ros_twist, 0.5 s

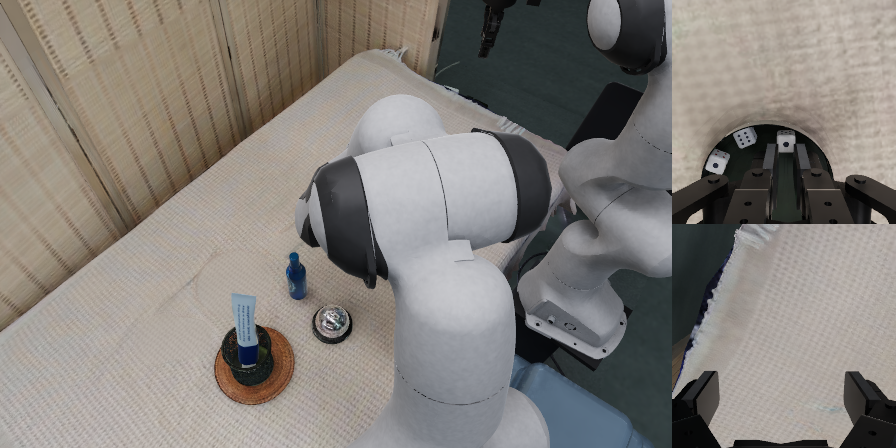R 437 -551 266, 1 1 -100, -48 88 0, 72. L 374 -51 31, 0 0 -100, 7 100 0, 9. Camera 24 422 986, 38 -42 -83, -74 -67 1

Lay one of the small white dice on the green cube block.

right_twist: {linear: {x: 0.000, y: 0.000, z: 0.000}, angular: {x: 0.00, y: 0.00, z: 0.00}}
right_gripper: {position: 0.072}
left_twist: {linear: {x: 0.006, y: 0.001, z: 0.041}, angular: {x: 0.00, y: 0.00, z: 0.01}}
left_gripper: {position: 0.000}
